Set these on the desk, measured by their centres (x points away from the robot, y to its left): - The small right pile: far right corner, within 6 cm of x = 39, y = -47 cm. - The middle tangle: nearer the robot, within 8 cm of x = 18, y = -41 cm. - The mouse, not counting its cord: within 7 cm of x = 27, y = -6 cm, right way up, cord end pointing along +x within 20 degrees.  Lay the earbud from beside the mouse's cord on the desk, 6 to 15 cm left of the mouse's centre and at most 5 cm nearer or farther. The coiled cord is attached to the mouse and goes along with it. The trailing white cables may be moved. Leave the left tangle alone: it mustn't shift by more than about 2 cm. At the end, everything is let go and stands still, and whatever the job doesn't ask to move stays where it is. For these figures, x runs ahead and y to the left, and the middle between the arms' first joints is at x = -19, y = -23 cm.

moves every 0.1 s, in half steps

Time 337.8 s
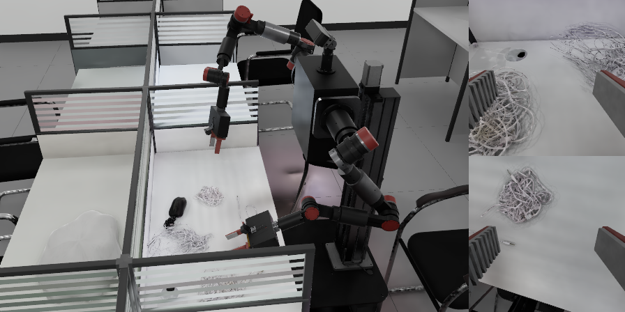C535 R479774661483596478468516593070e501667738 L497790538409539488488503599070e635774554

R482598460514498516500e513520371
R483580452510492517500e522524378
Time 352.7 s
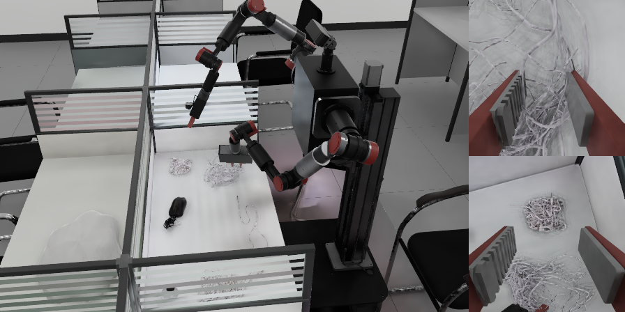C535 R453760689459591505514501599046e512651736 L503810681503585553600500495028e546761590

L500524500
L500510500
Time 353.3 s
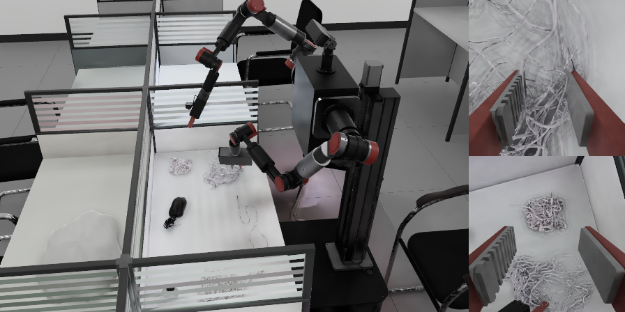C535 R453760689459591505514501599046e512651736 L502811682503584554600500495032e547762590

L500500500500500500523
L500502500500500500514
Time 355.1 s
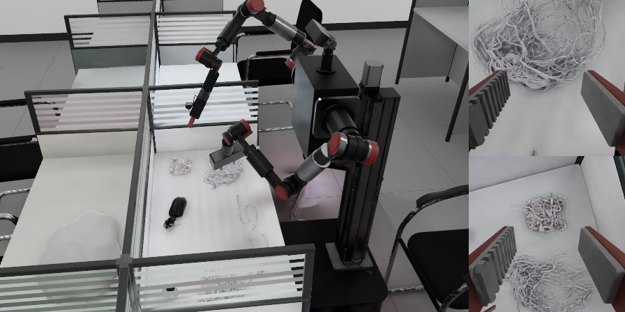C535 R453760689459591505514501599046e512651736 L491793658496582558586473544053e548765584

L471500466505458477500
L471500464503456479500e503506492
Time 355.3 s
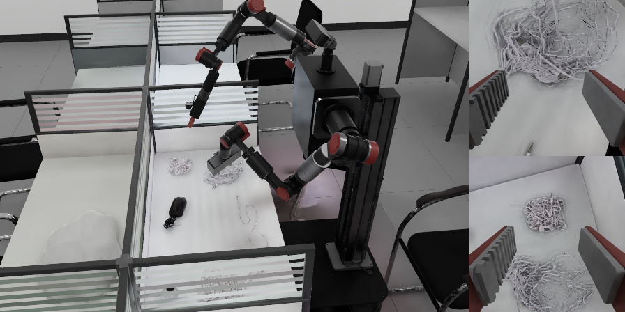C535 R453760689459591505514501599046e512651736 L488794654493581558574465557054e549766584

L469500464503458479500e501504490
L469500464505458479500
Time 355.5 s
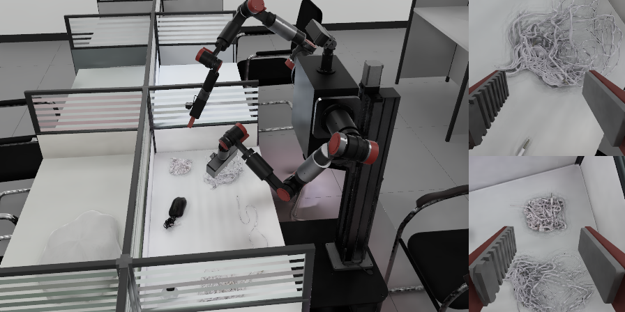C535 R453760689459591505514501599046e512651736 L485793651490581558561458568054e549766583

L471500466505458479500
L471500466503458479500
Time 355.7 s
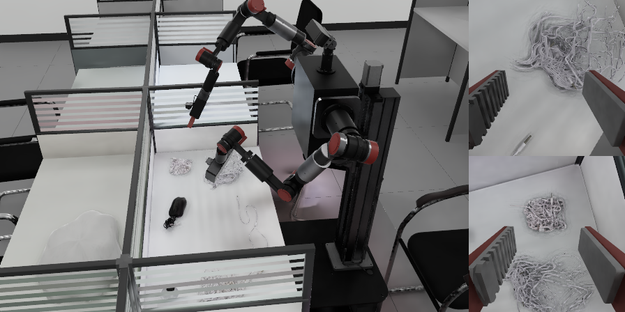C535 R453760689459591505514501599046e512651736 L481794646488581557545453576054e550766584

L469498464503456477505
L469500464505458477505e491496495
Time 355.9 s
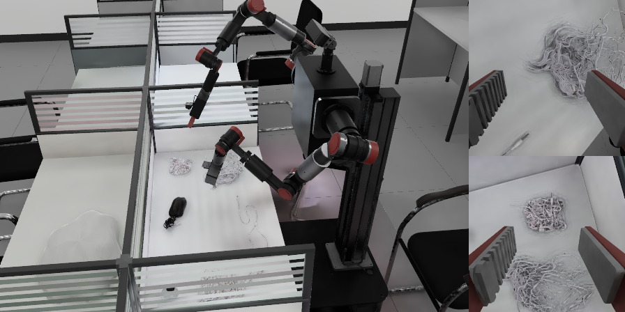C535 R453760689459591505514501599046e512651736 L479794643486581556531450581057e550766585

L469500466505458479500e491496491
L469498464503458479500
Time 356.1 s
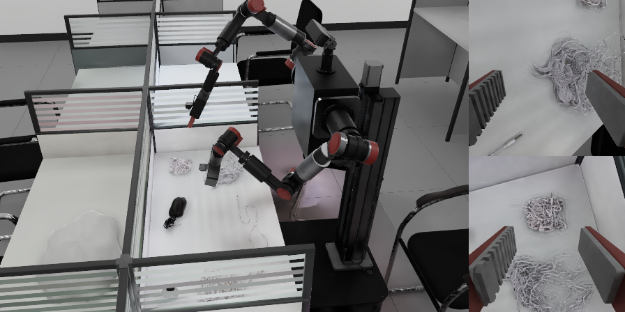C535 R453760689459591505514501599046e512651736 L475793639483581555509445583059e549765584

L469498464503458479500
L469498466503458479500
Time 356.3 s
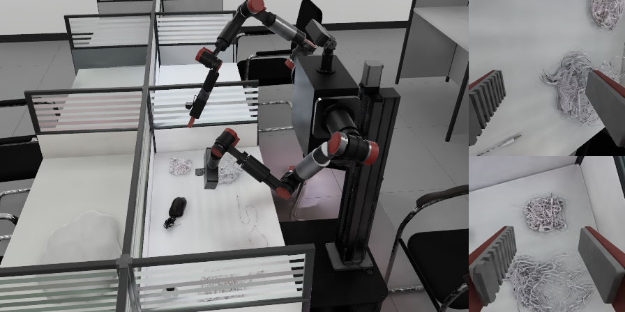C535 R453760689459591505514501599046e512651736 L471794634481583553490445583059e548764585

L469498466503458479500
L469498466505458479500e483490490
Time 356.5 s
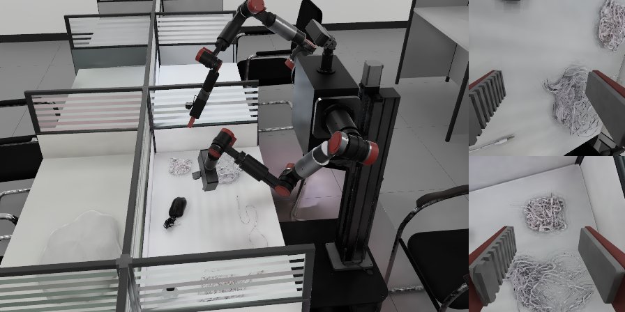C535 R453760689459591505514501599046e512651736 L468793631479583551472445579059e546763586

L469498464505458479505e480490485
L469500462503458479505
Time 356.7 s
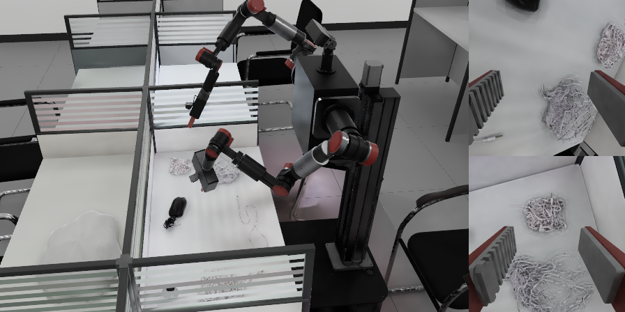C535 R453760689459591505514501599046e512651736 L466793629478584550459446573062e545762585

L469500464503458479500
L469498466503458479500
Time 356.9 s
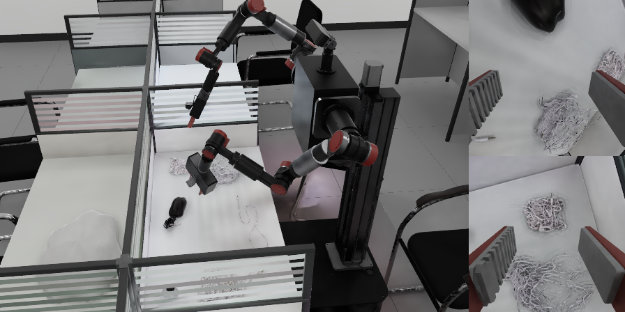C535 R453760689459591505514501599046e512651736 L462794622477586546440450562064e542759585

L471498464503458479500
L471498464503458479500e474482483
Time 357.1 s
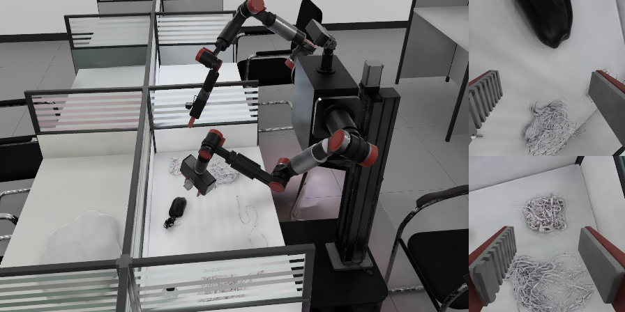C535 R453760689459591505514501599046e512651736 L459793619477587544426455550064e540757585

L469498464505458479500e471480480
L467498462503458479500
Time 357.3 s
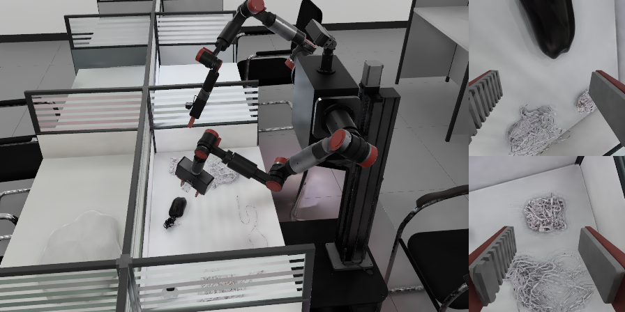C535 R453760689459591505514501599046e512651736 L457793617478588543418459540064e538755584

L471496466503460479506
L471496468503464481506
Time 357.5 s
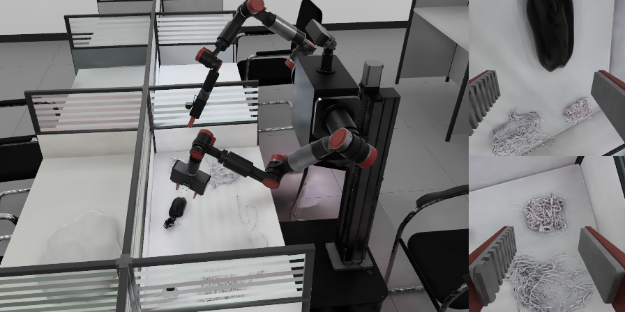C535 R453760689459591505514501599046e512651736 L453793612479589540408468523068e535752583

L479498477502474488500
L484498484501482492500
